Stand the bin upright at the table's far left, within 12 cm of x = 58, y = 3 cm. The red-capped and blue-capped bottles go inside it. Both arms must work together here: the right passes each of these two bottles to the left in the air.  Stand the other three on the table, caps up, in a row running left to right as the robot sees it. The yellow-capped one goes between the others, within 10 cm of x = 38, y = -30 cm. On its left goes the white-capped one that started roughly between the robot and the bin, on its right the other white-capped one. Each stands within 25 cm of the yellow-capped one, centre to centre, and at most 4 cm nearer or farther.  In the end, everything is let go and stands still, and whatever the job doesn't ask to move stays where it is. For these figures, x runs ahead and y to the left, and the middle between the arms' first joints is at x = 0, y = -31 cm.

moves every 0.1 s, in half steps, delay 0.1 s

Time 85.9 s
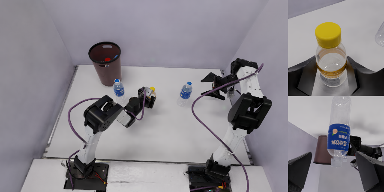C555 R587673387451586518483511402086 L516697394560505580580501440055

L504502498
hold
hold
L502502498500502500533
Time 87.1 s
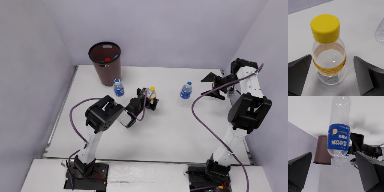C555 R587673387451586518483511402086 L517699394560507580580500440086

L454460445
L433446416
L430418414508498496500
L443396427510498493500
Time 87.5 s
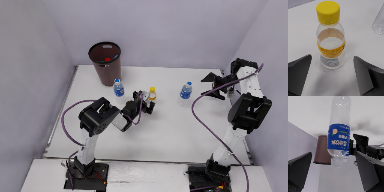C555 R587673387451586518483511402086 L510698385560511579580501439086

L465402454510498493500
L474434468
L481488479496498504500
L485526485491496509500
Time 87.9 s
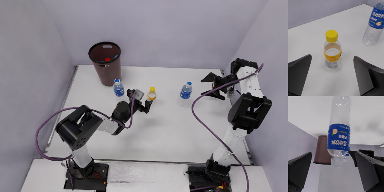C555 R587673387451586518483511402086 L505678379561499579579500439086

L487536489489496509500
L489528491493496508500
L489522491494498506500
L489518491496498504500
